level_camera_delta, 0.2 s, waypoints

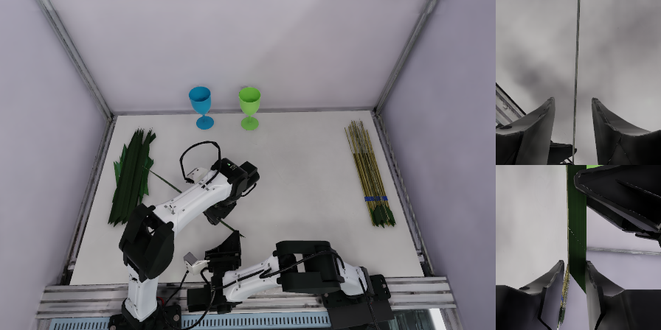R -48 872 312, -10 12 99, 2 -99 13, 21. L -105 862 378, -45 88 17, 59 15 79, 37. Camera 985, -1 84 55, 100 1 0

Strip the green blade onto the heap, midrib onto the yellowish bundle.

R500502500499500500490 L502499502501500500479
